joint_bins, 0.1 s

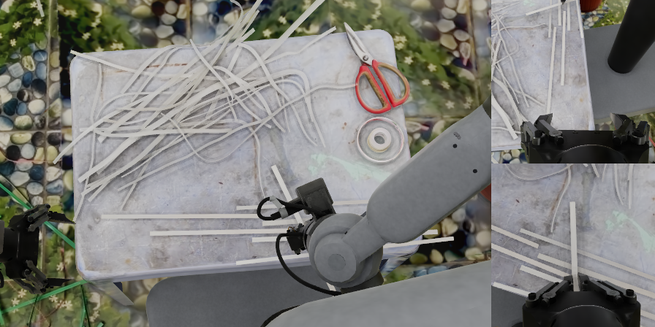R joints -167 -58 70 122 124 18 58, 235 -106 35, 24 5 -97, 21 -98 0, 8. L joints 60 -9 1 -109 -11 0 61, 266 277 142, -9 -46 -88, -98 20 0, 87. Camera 122 24 1121, 22 -5 -97, -22 -98 0

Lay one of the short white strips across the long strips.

123 129 134 127 132 139 132 0 128 128 128 128 128 128 128 254
